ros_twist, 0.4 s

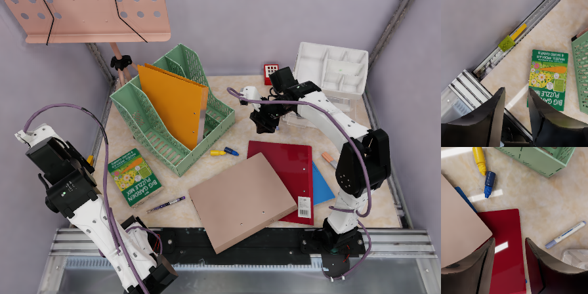R 362 -83 159, 18 61 -77, 97 -25 3, 42. L 139 440 288, 58 57 -58, 70 -71 0, 30. Camera -169 13 937, 50 4 -87, 1 -100 -4

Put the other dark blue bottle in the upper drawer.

right_twist: {linear: {x: -0.017, y: 0.077, z: -0.084}, angular: {x: 0.18, y: 0.03, z: -0.02}}
right_gripper: {position: 0.043}
left_twist: {linear: {x: 0.000, y: 0.001, z: 0.000}, angular: {x: 0.00, y: 0.00, z: 0.00}}
left_gripper: {position: 0.030}
